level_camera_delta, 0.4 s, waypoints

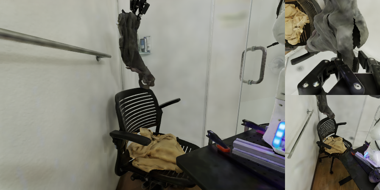R -30 -284 922, -32 92 24, -73 -40 55, 40. Camera 396, -1 21 98, 100 4 0

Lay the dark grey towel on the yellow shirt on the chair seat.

R502498499500500500460
